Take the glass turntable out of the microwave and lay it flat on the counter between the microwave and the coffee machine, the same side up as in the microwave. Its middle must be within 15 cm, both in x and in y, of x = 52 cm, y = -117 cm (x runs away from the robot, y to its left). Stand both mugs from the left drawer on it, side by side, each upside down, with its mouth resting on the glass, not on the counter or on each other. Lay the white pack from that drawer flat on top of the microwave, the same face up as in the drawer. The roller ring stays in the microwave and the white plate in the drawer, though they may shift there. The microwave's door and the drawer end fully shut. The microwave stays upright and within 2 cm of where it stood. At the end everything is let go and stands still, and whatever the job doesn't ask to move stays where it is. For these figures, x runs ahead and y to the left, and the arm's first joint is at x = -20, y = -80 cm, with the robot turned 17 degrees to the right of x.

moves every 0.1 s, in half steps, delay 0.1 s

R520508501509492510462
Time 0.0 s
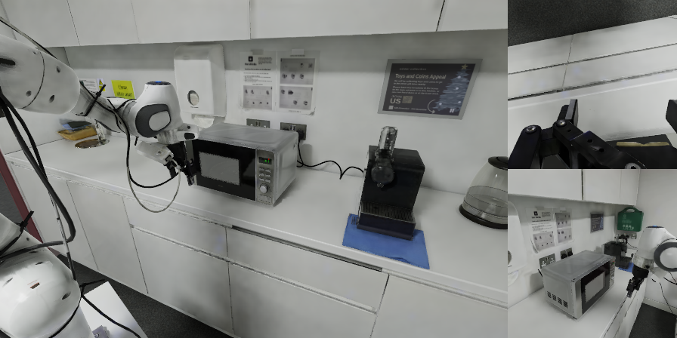C524 R435603447504599515418495556087e386510331

R540516503517484521462
R560522506525476531460
R572528508531474534460
R577530513537474531460
R574530519540476527460
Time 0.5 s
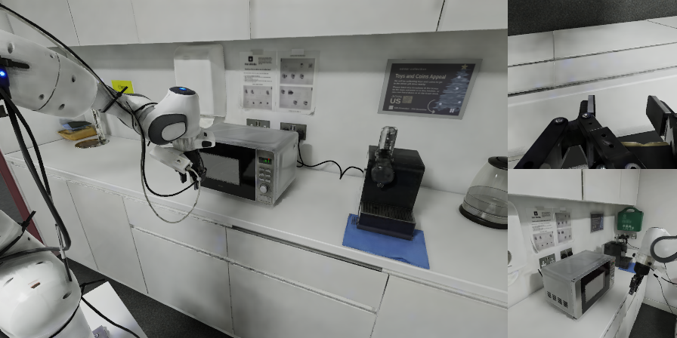C524 R445606446485595527414474544045e391510333

R575530523545478522460
R577528525548480516464
R585526527549486508474
R591526528550490502483
R595526528552494495493
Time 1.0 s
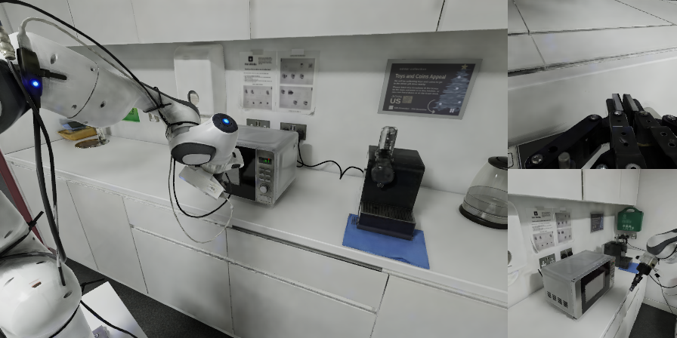C524 R458612446470581551415453524000e399510338

R599528527553500489500
R602530523550506482500
R604530520545510475500
R605530516540514468500
R603530513534516465500
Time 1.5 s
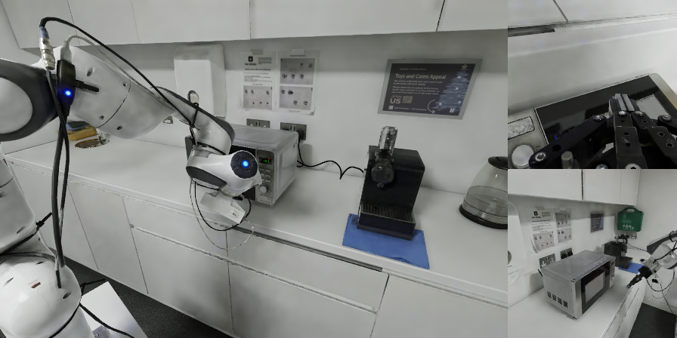C524 R474617449479564574411456512000e406511345

R578520509523514471500
R570520508517514472500
R566514507513516472500
R565512509513516472500
R552510507508512477500
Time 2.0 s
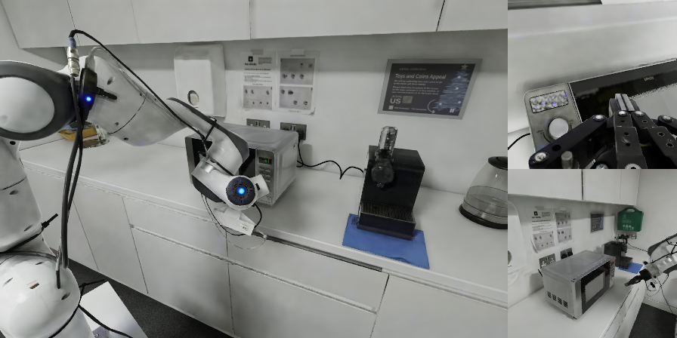C524 R486621450496555583406469516000e410513349

R545510508505510481500
R543508507505510481500
R543506509505512483500
R539508509503510482500
R537508508503510484500
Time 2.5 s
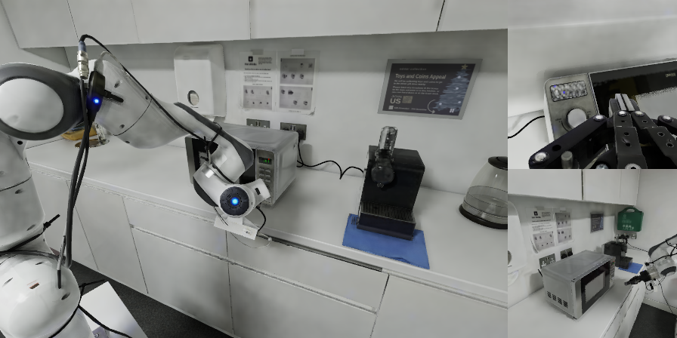C524 R491623450506552585405477520000e411514351

R535508508501510484500
R535508510500510486500
R531506509500508488500
R525504510500506490500
R519502509499504492500
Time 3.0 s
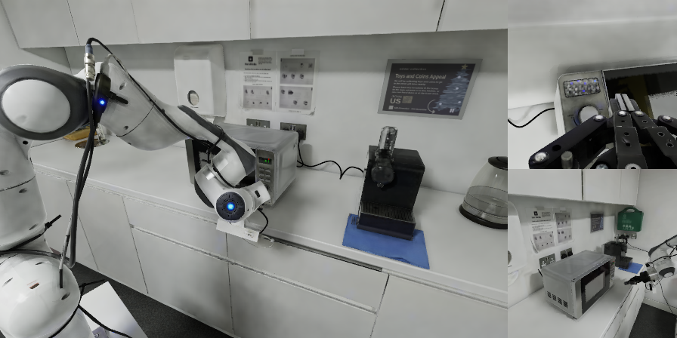C524 R495624450512550586404482524000e412514353

R517502509499504494500
R515500509499502494500
R515500509
R511500508
R507502505
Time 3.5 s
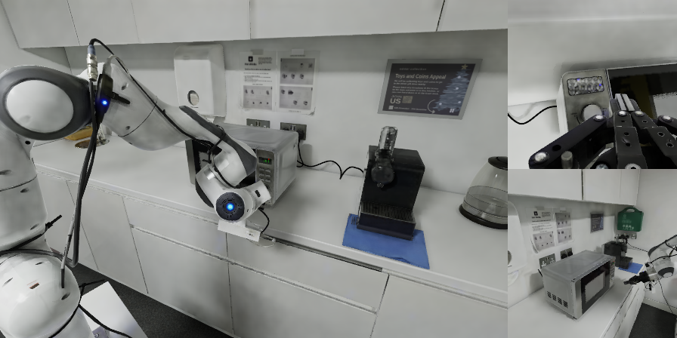C524 R496624451514550585404485524000e413515353

R504502503
hold
hold
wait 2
R515512521
R529528542
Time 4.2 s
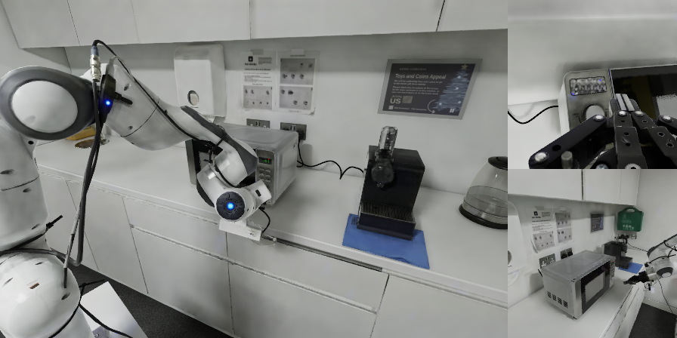C524 R497625451514550585404486525000e414516356

R537538557
R543552570
R544554572
R543550568500500502500
R537538555
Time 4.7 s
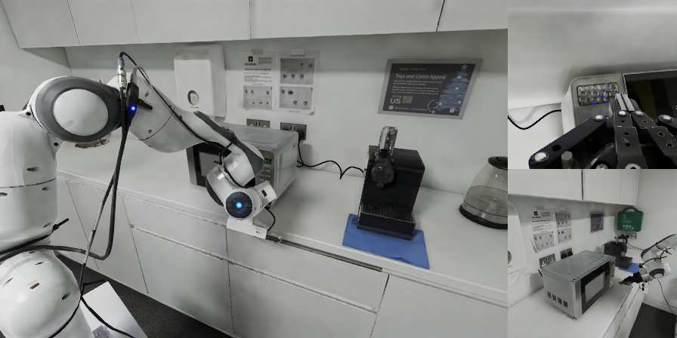C524 R503631461515551585404486525000e419521364

R533524546
R528512539
R521504530
R516500527
R514498525
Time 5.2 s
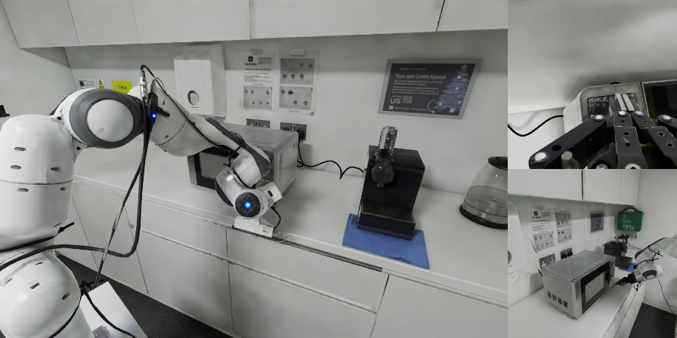C524 R508635468515551585404487525000e423526371

R512498524
R512498522
R512500522
R513500520
R512500522
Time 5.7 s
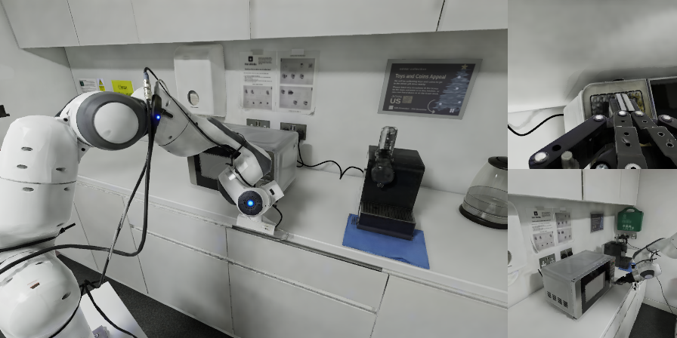C524 R509635471515550585404486525000e424527372

R511500520
R509500518
R509500516
R508500514
R508500514
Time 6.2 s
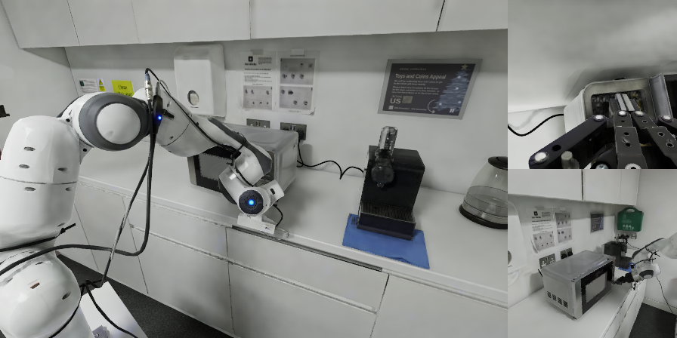C524 R510635472515550585404486525000e425528373

R506500511
R505500507
R503498505
R502496502
R502496502
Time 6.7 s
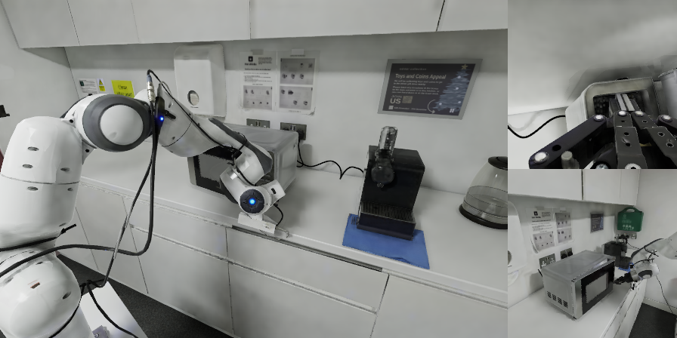C524 R510635473515550585405485526000e425528374

R500496500
R500496500
R500496500
R500496500
R500496500
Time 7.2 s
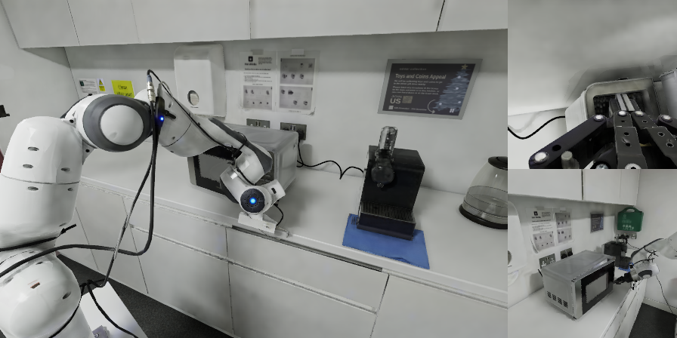C524 R510635473515551585405485526000e425528373

R500496500
R500496500
R488484478
R475474453
R463462431
R452450411500498498500
R450434414495490493514
R450424423490480486506
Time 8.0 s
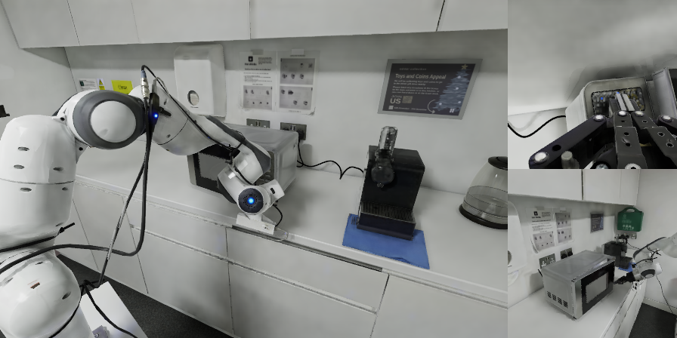C524 R509631467515552584404486525002e422525369

R450424437483472483513
R451430445477468480500
R453434453473466477516
R456438458471464477509
R456440460471462477516
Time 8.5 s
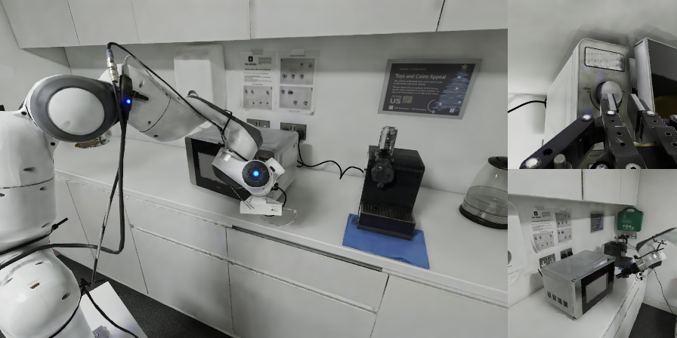C524 R505616463506561579400503504024e417518360

R459442465471462477509
R463440469471462477515
R460442473473462479508
R457442477473460479513
R457442477471460481506
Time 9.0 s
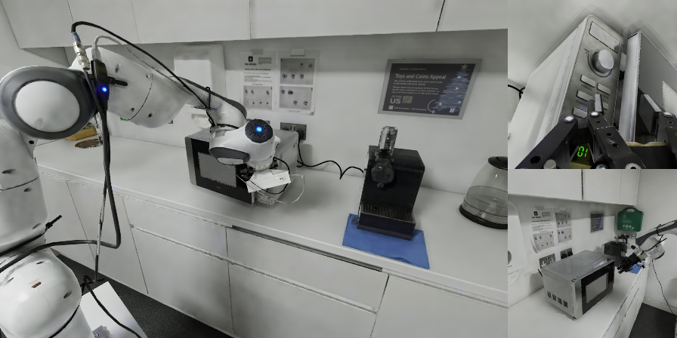C524 R503602462502574567405521479043e412515354

R457442480471458481510
R456442484471458481505
R455442488470460483510
R455442490468460482505
R456442495468460482508
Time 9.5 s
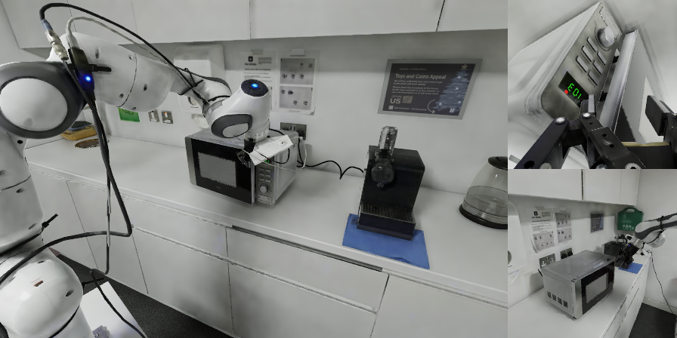C524 R499587463501585553418531452058e410514352

R456440497469460481500
R457446503468460482507
R458452509468460482500
R466482521474470487500
R477510527479478492500
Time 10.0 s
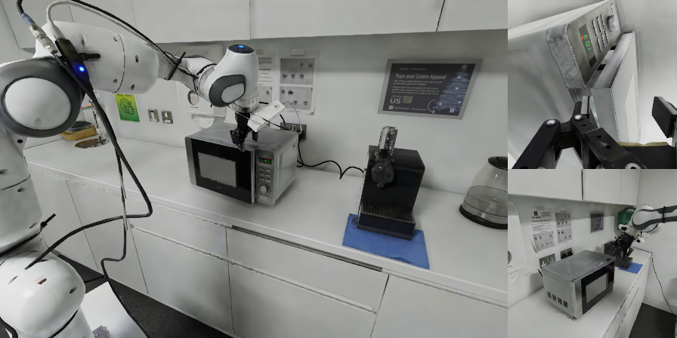C524 R493572467505592539436533430065e409514354

R485534526482484499500
R491542519486488502500
R492540513487490502500
R491532507489492502500
R487528502489492504500
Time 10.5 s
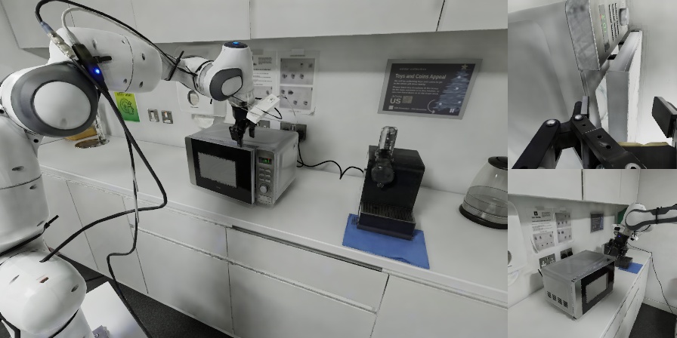C524 R492575475506593535442532425065e411516360

R488524500489492504500
R486526500489492504500
R486526498489492504500
R487526494491494505500
R488524488491494505500
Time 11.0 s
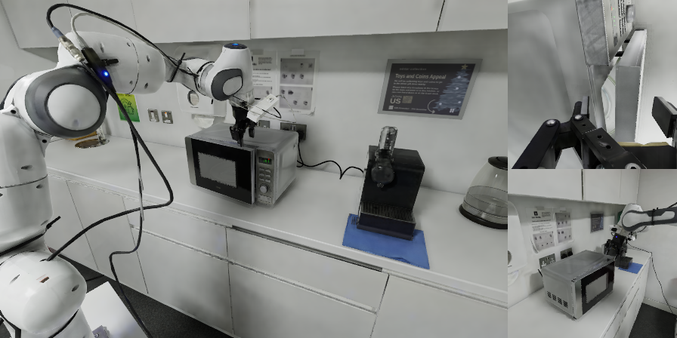C524 R492575478507594534444531424065e412517362

R489522482491496505500
R487520480491496505500
R487520480493496505500
R485520479493496507500
R489518484493496505500
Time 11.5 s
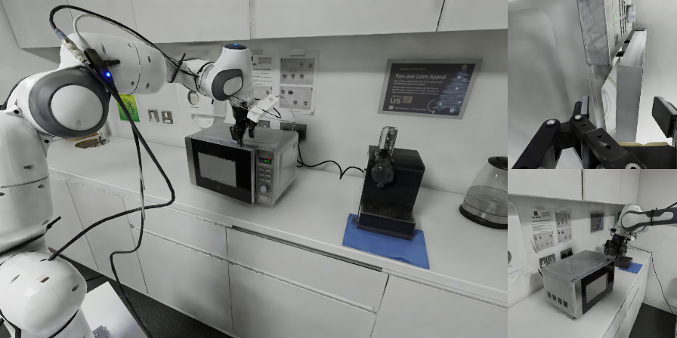C524 R491576477506595532444530423065e412518363

R492514486495496503500
R497510491
R499506494
R501502494
R501500494
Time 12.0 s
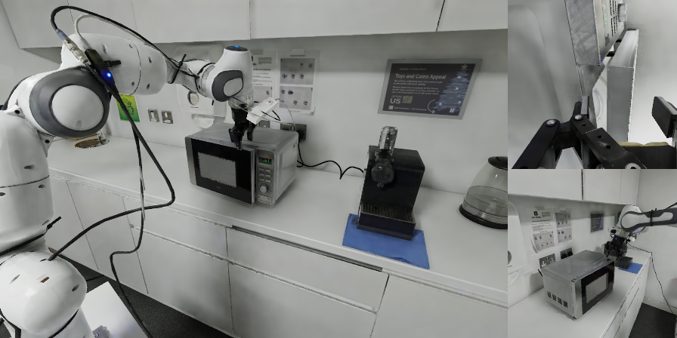C524 R490578476504595530445527421065e412518363

R501498496
hold
hold
hold
hold
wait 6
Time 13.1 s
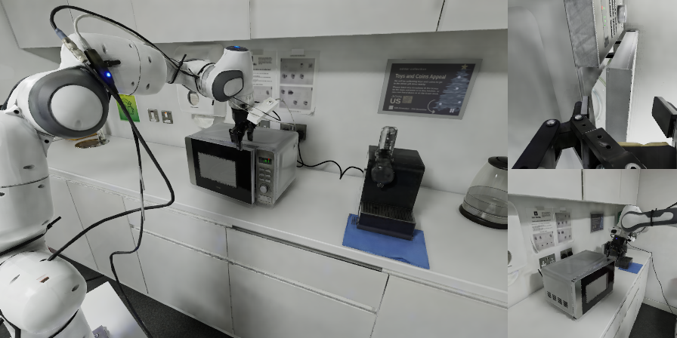C524 R491578476504595530445527421065e412518363

hold
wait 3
R500518502
R502532502
R502540502
R501530504
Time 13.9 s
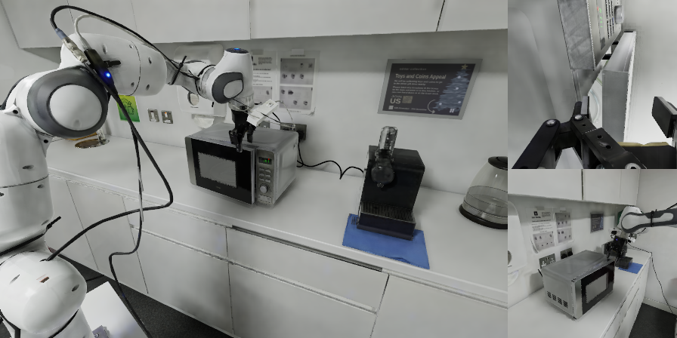C524 R490581475504596529445526421065e412518363

R501526508
R502522511
R502520513
R502522514
R501522516
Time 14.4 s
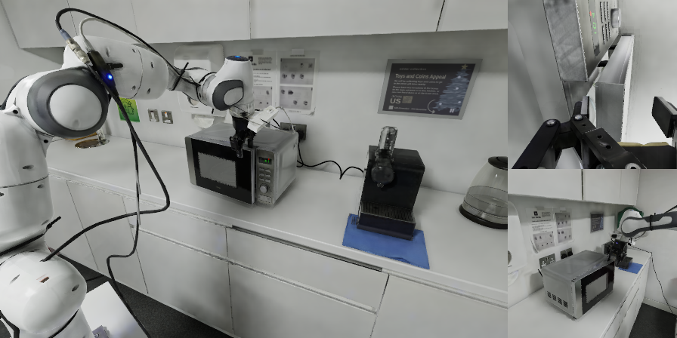C524 R491585474504596529445526421065e412518363

R501522516
R501520518
R501516518
R503510519
R503506519
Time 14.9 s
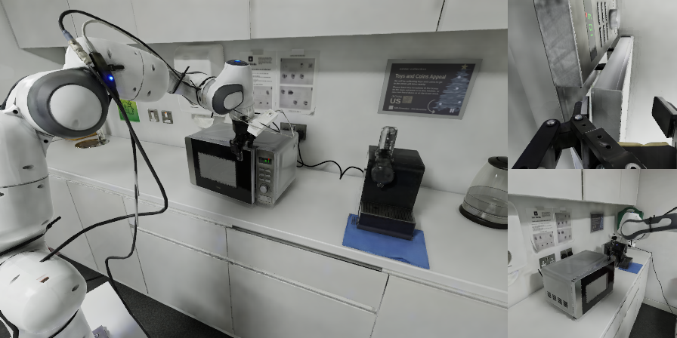C524 R491588474504596529445526421065e412518363

R503506519
R503506519
R503506519
R503506517
R502504513
R503502509
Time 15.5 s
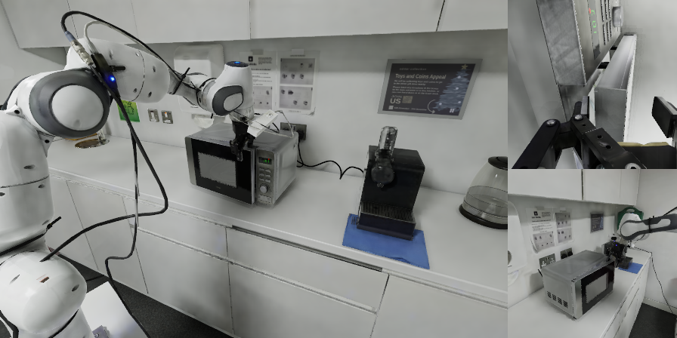C524 R491589476504595530445527421065e412518363

R503498505
R504496503
R504494503
R504496501
hold
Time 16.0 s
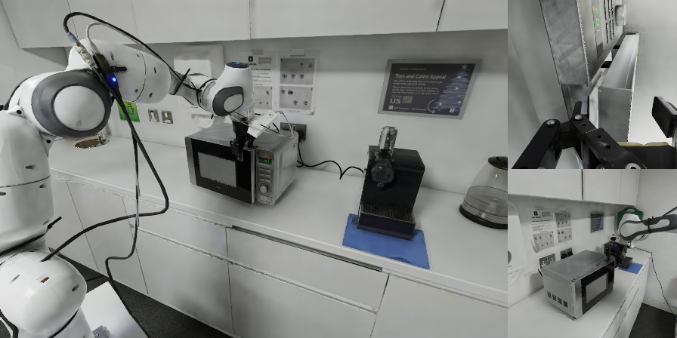C524 R491588476504595531445528421065e412518364

hold
hold
hold
hold
hold
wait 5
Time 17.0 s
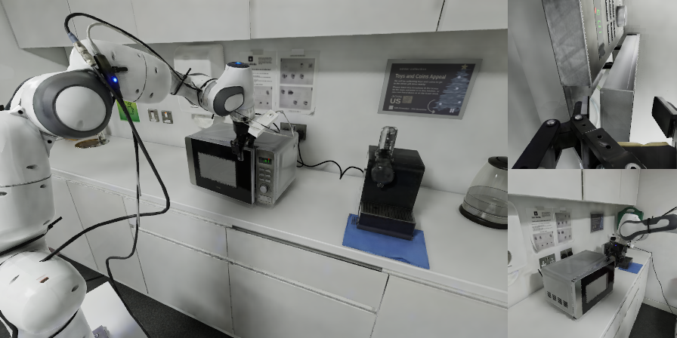C524 R491589476504595530445528421065e412518363

R480500476501510504500
R461502453501518508500
R460502451501518508500
R444500434502524513500
R432498423504528513500
R435498430504526511500
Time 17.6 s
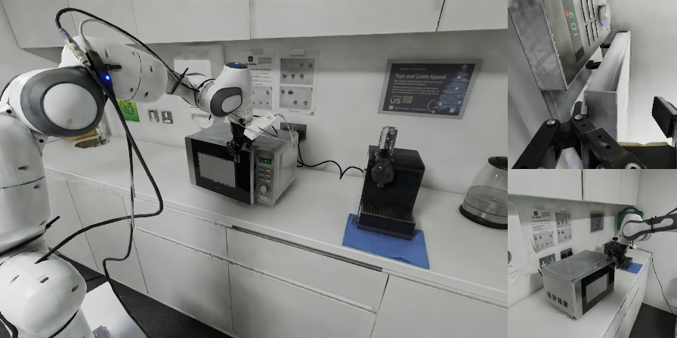C524 R487589471501595530436524427065e410516359

R425498428504528513500
R417498429506530515500
R414500431508532515500
R408500430507534517500
R405500427509536518500
